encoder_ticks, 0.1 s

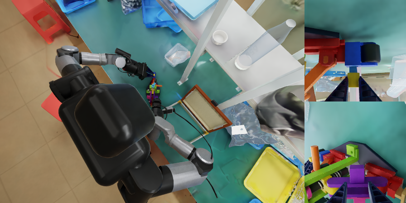R joints -61 -39 97 -124 4 56 78, 273 67 87, 49 52 -70, -45 -54 -71, 30. L joints 3 60 -25 -101 98 19 -32, 370 237 65, 58 -50 -64, 66 75 0, 16. Camera 118 -109 1044, 13 19 -97, 81 -58 0
1359,1601,3149,642,2089,2690,2930,30,2079,2729,1768,895,3164,2263,1680,16

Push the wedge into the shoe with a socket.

1359,1601,3149,642,2089,2690,2930,30,2077,2716,1770,909,3172,2269,1699,11
